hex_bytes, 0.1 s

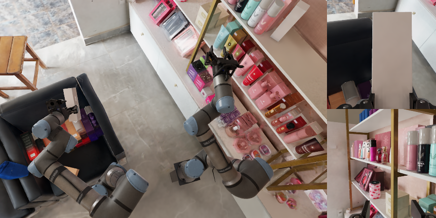R 354 741 642, 0 1 100, 100 0 0, 61. L -402 1140 462, 10 74 67, 97 -23 10, 46. Camera 1520, 11 92 39, 99 -12 0

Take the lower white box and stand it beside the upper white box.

7686D585C8EB8018002158AB91A86D78489E856EEA
